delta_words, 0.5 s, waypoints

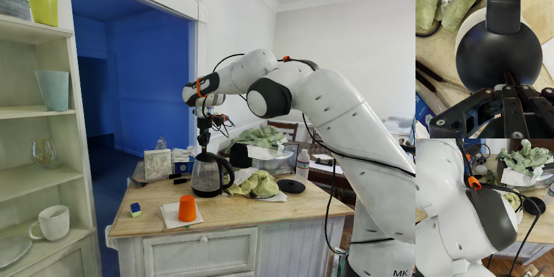R -11 293 998, 1 100 -1, -33 -1 -94, 2. Camera 512, 0 23 97, 100 -2 0

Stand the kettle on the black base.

R right 57 up 27 near 16 tipaway 1 cw 1 tipleft 1 open 40
